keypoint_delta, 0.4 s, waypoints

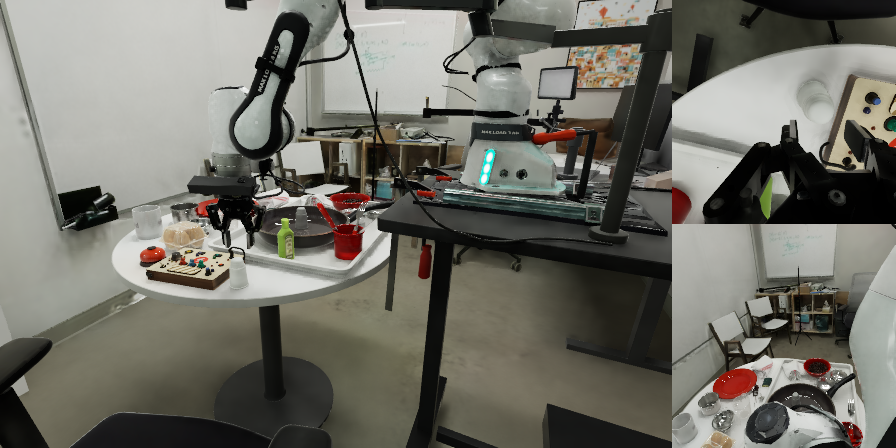R -227 322 792, -1 100 0, -99 -1 11, 50. Camera 430, 0 33 95, 100 0 0

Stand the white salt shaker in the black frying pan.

R490513497499499501508501500
